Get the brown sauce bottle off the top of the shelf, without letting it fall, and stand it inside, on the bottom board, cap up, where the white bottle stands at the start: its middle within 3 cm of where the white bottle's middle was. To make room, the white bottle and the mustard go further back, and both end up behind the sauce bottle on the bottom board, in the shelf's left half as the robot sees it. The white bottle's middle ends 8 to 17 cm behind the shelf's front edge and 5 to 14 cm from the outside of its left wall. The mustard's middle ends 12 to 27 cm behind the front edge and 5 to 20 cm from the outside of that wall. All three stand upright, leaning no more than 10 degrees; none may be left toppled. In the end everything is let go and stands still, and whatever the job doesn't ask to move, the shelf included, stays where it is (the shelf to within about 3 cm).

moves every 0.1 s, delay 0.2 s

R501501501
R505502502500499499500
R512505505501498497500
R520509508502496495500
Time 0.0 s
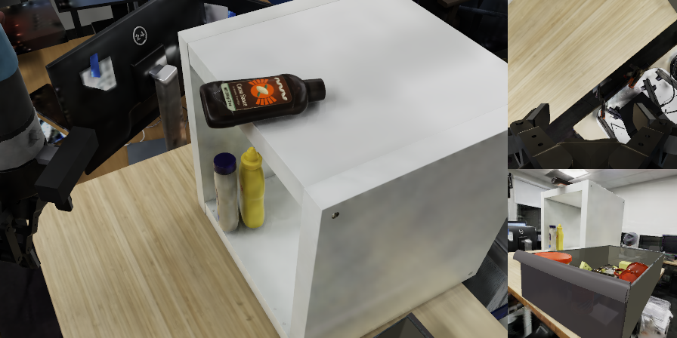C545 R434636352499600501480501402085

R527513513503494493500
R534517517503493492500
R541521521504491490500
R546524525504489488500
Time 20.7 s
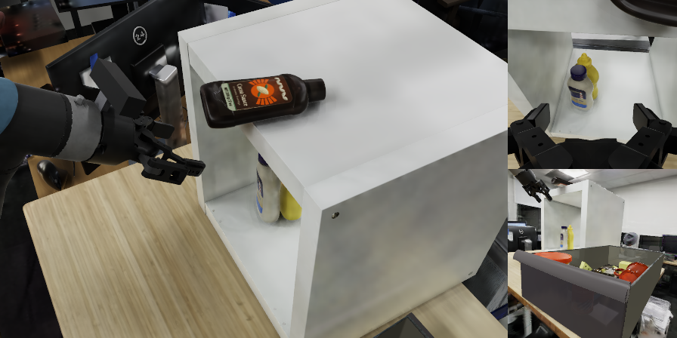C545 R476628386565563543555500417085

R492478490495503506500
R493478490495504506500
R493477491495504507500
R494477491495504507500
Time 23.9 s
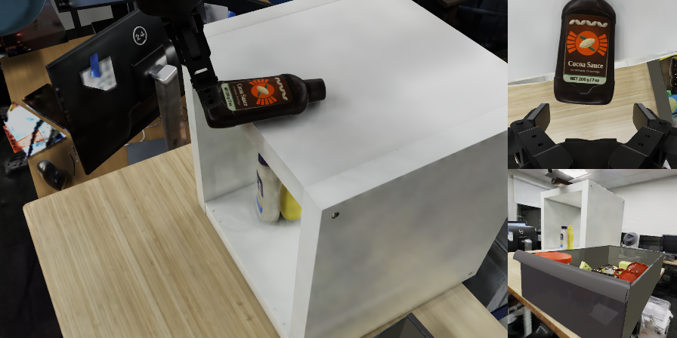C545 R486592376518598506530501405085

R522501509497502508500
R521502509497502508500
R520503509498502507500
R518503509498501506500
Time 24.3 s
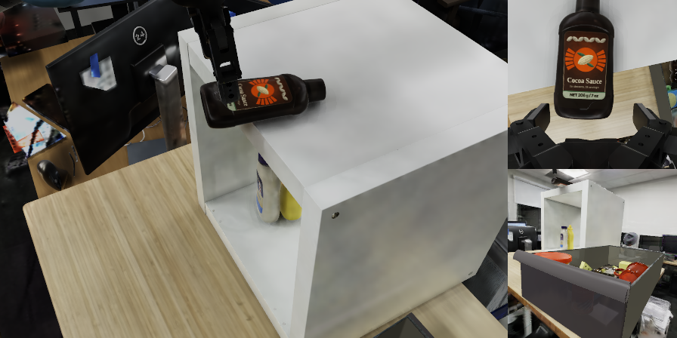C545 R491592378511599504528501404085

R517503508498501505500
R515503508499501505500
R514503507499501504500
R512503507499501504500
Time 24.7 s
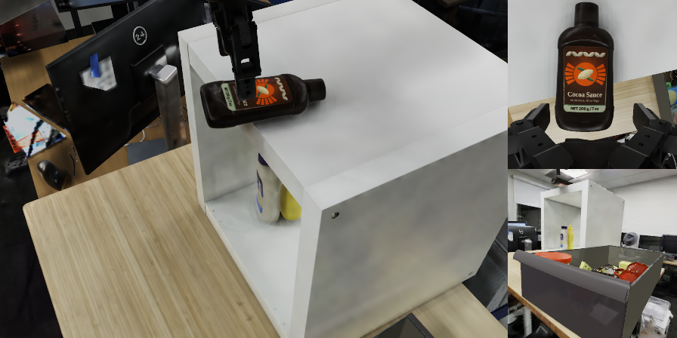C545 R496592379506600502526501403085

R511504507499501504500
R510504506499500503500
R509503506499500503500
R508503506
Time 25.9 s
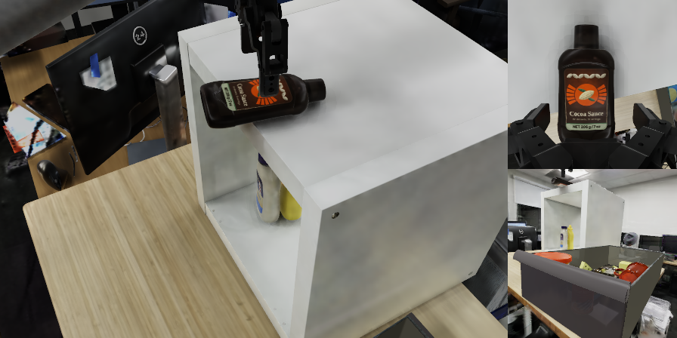C545 R502593381500600500524501403085

R505503504499500502500
R504503504
R504503504
R504503504
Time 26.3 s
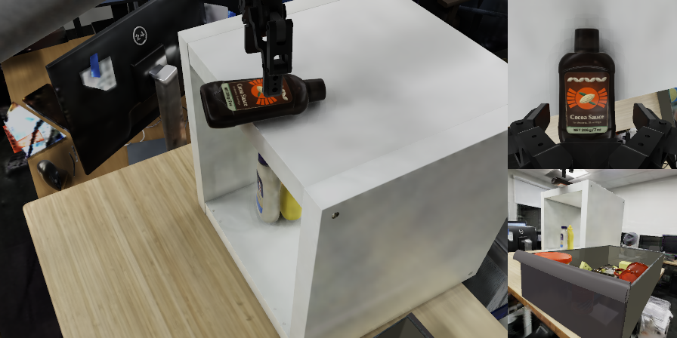C545 R503593382499600500524500403085

R504503505
R505503505500500502500
R504503505
R503503504
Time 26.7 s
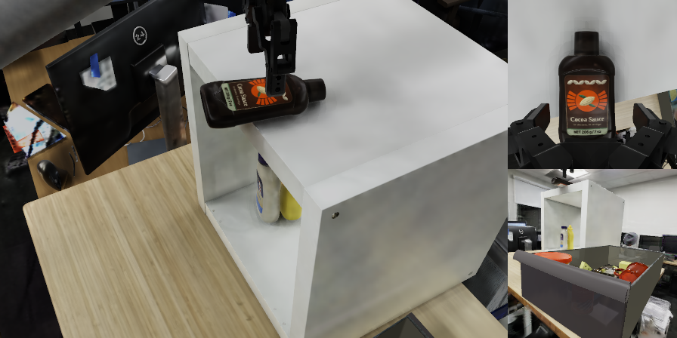C545 R504593382498600500524500403085

R502503504
R502503503
R501503503
R501503503
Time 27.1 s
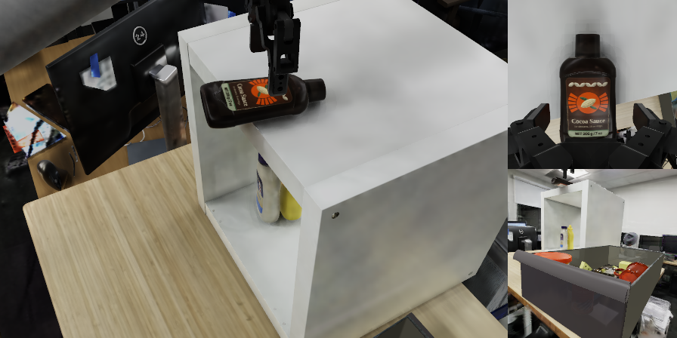C545 R504593382496600500523501403085

R501502502
R501502502
hold
hold
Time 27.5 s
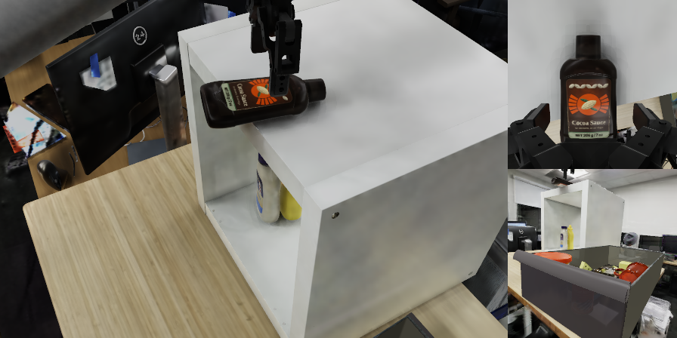C545 R504594383496600500523501403085

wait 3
R501505501499500501500
R503510502499500503500
R504514503498500505500
R506518503498500506500
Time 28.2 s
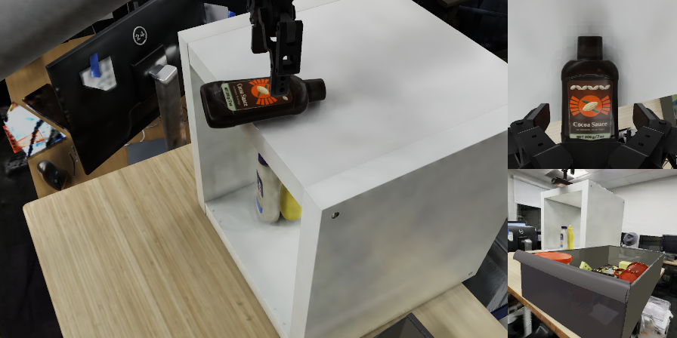C545 R505594383496600500524501403085

R506520503498500507500
R506520502498500507500
R505521502498500508500
R503521501498500508500
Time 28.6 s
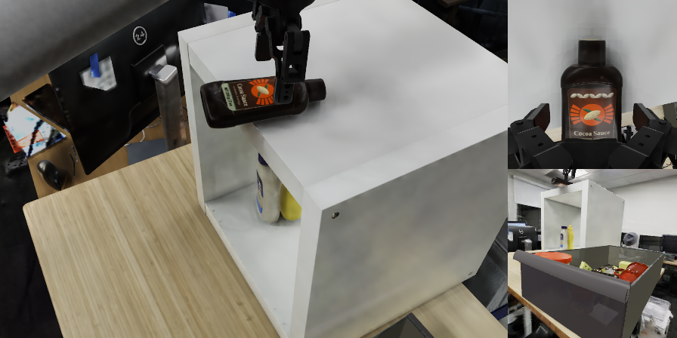C545 R506598384491600498524501403085

R502520501498500508500
R501516500498500507500
R501513500499500505500
R501511500
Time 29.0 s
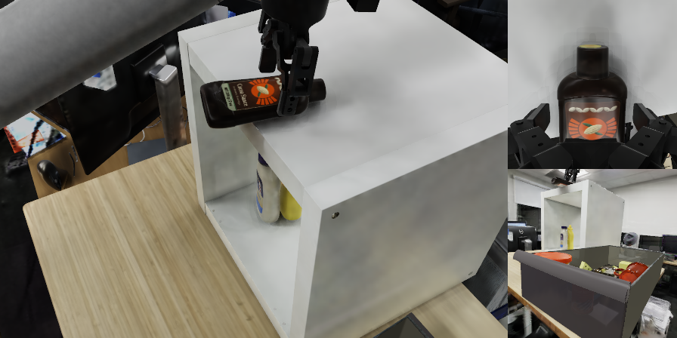C545 R507603385485599497524500403085

R501508500500500501460
R501505500500500501460
R500504499500500500460
R500502499
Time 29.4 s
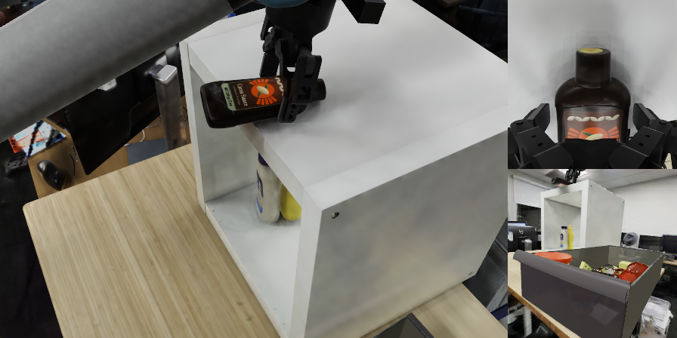C545 R507606385482598496524500403085

R500502499500500500460
R500501499500500500460
R500501499500500500460
R500500499500500500460
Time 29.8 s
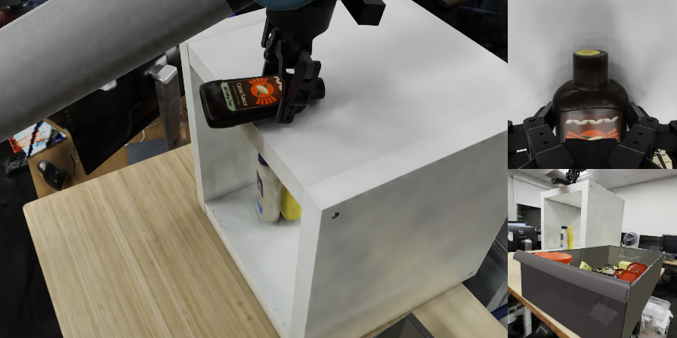C545 R507606385482598496524501403069

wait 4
R496496498500500499490
R493491497500500497490
R489487497501500496490
R486483496501500495490
R485480496501500494490
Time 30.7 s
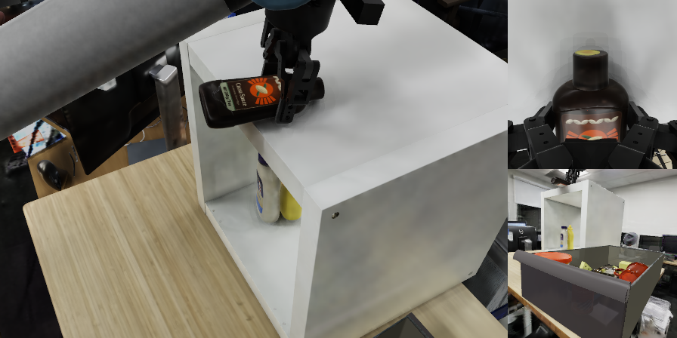C545 R507606385482598496524500403069

R485480496501500494490
R488484496501500495490
R491488497501500496490
R494492498
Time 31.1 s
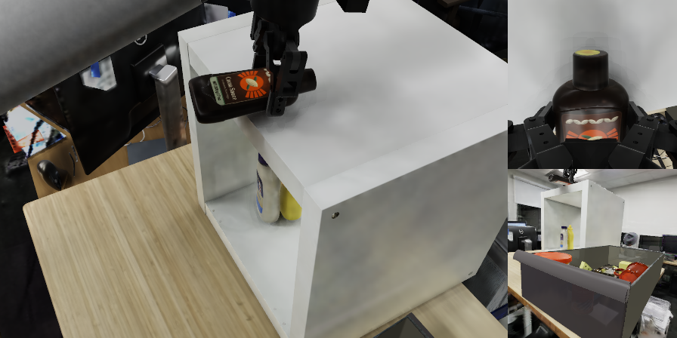C545 R504602384486599497524500403069

R496494498
R498495498
R498496499
R499497499
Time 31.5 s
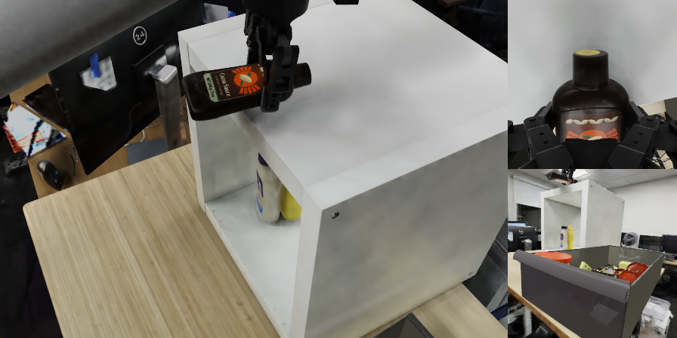C545 R502600384488599498524500403069

R499498499
hold
hold
hold
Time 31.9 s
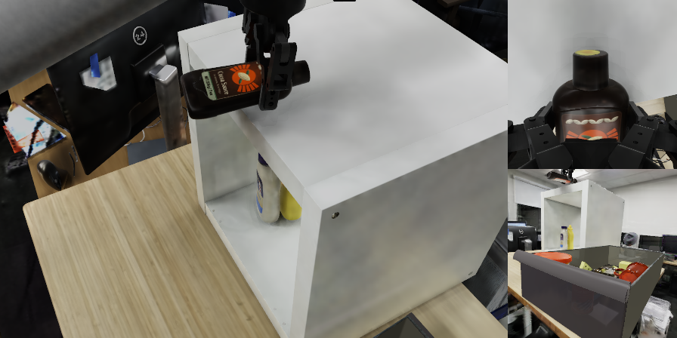C545 R502599384489599498524501403069

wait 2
R495501498501499496490
R490501497502499491490
R485501497503498487490
R482501496504498484490
R479501497504497483490
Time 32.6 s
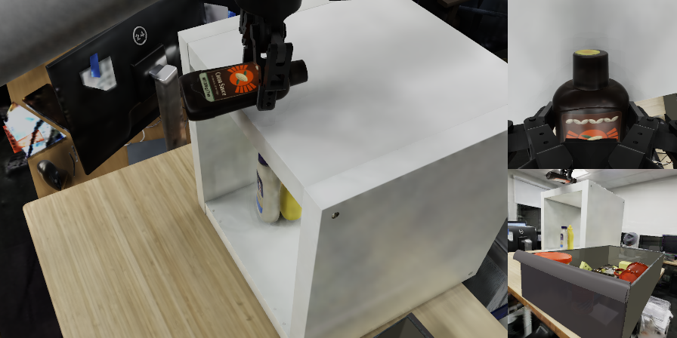C545 R501599383492600499524501403069

R478502497505497483490
R477504498505496482490
R477505499505496482490
R477506499505496482490
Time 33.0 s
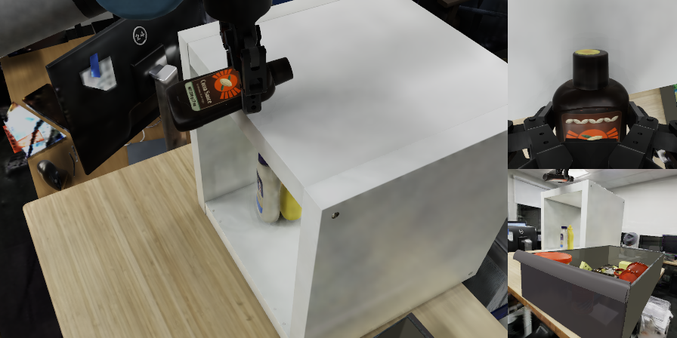C545 R496600382506600502526501403069

R478507500505496482490
R478509501506496482490
R479509501506496482490
R479511502506496482490
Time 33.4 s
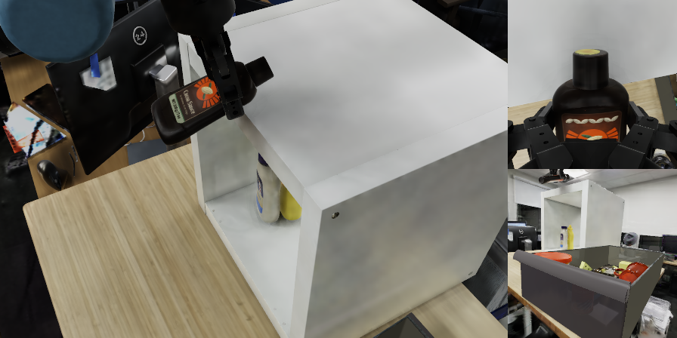C545 R491601381521598507529500404069

R480513502506496482490
R481514503506496483490
R482515504506496484490
R483516504506496484490
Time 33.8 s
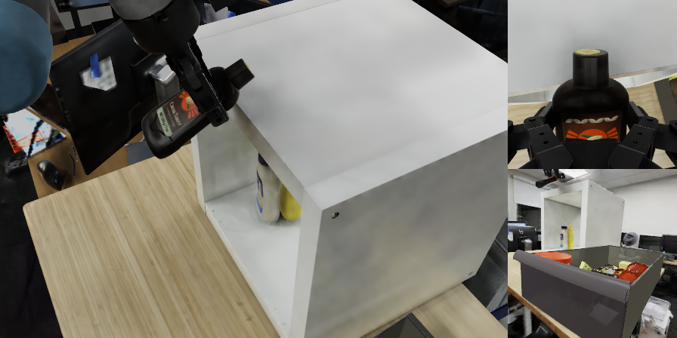C545 R486603381535593512532500405069

R484517505506496485490
R486518506506495485490
R487520506506495485490
R488520506505496486490
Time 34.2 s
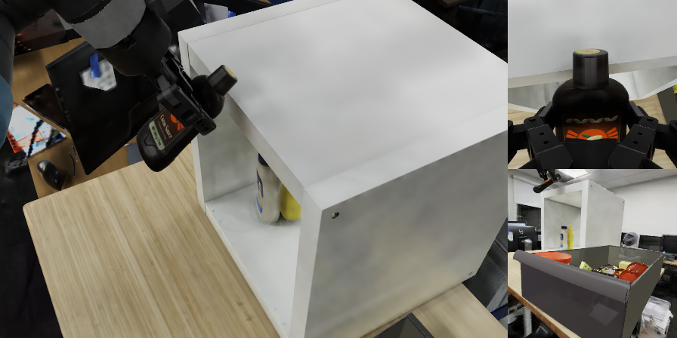C545 R483607382547587518535501406069

R490521507505496487490
R491521507505496487490
R492521508505496488490
R494522508505496489490
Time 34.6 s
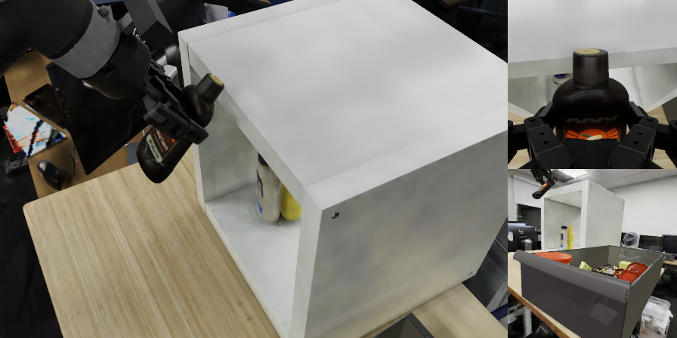C545 R480612383556580523538500408069

R495522509505496489490
R495522509505496490490
R496522509505496490490
R497522509505496491490
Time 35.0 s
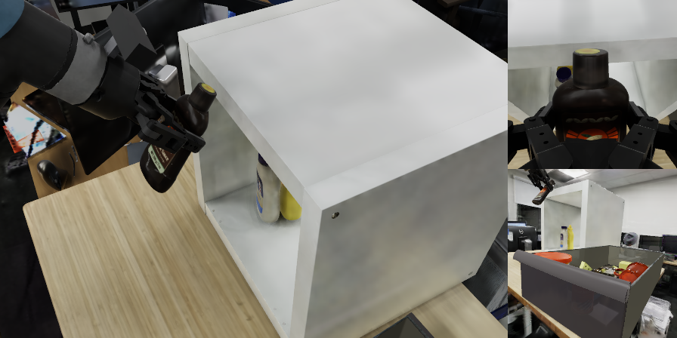C545 R479617384563573528541500409069

R498522509505497491490
R500523509504497492490
R501524509504497492490
R501524509504497493490
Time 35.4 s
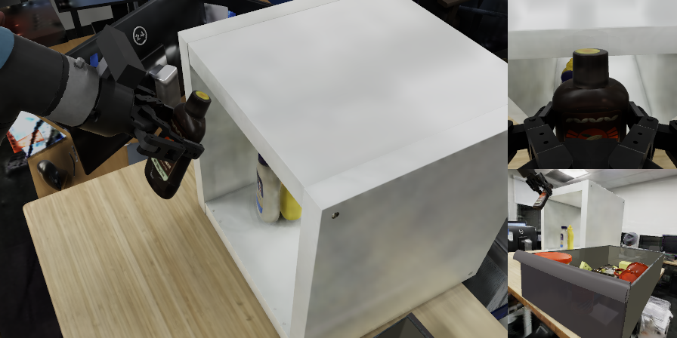C545 R478622386567566533544501410069

R501524510504497493490
R502524510504497493490
R502524510504497494490
R503524511503497494490
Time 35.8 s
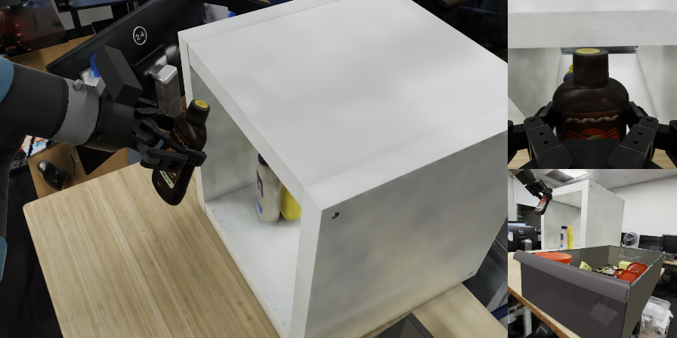C545 R478627388571560537546501411069

R503524511503497494490
R503524511503497495490
R503524511503496495490
R504524512503496495490
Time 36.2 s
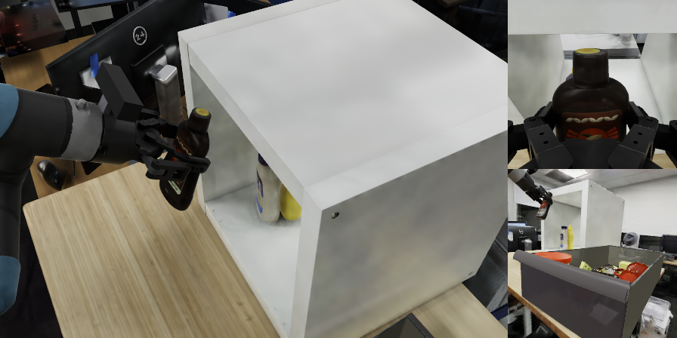C545 R479632390573555540547500412069

R504524512503496495490
R504524511503497495490
R505524511503497495490
R504523511503497495490
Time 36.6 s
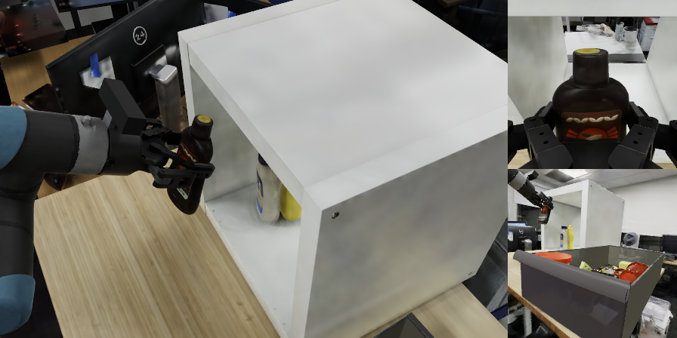C545 R480637392575550543550500413069

R505523512503497496490
R505524512503497496490
R505523512503497496490
R505524512503497496490
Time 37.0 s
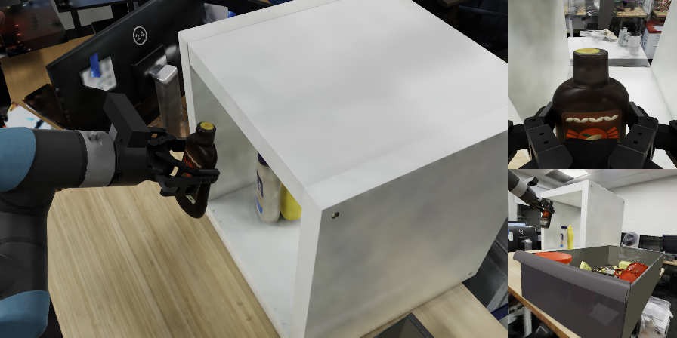C545 R481642395576546546552500414069

R505524513503497496490
R505523513503497496490
R505523513503497496490
R505523513503497496490
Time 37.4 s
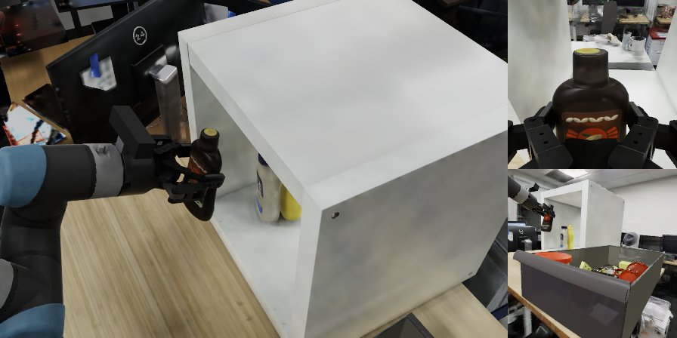C545 R483647397577542549553500415069

R506523512503497496490
R506523513503497496490
R507522513504497496490
R507522513504497496490
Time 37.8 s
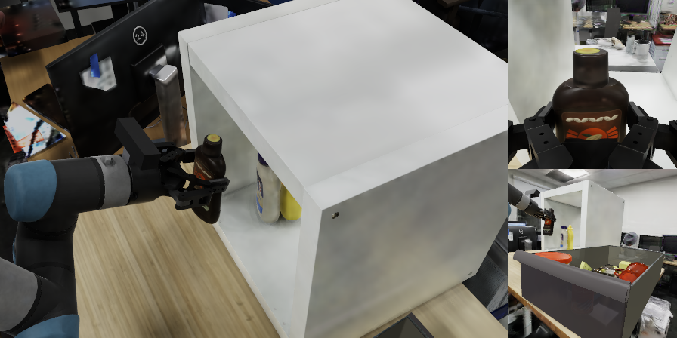C545 R484652399577538551555500417069

R507521513504497496490
R507522513503497496490
R506521513503497497490
R506522513503497496490
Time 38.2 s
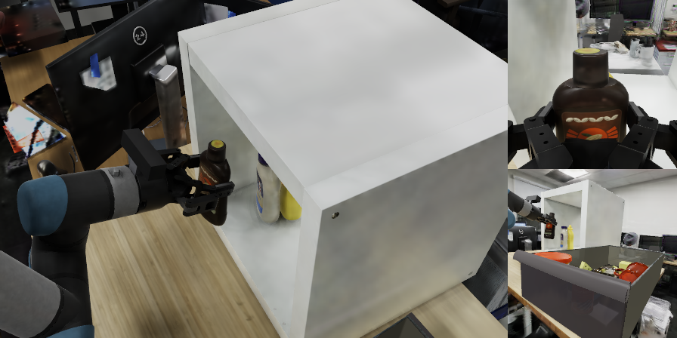C545 R486657402577533554557501418069

R506522514503496496490
R506521514503496496490
R506521513503496496490
R505520513503497497490
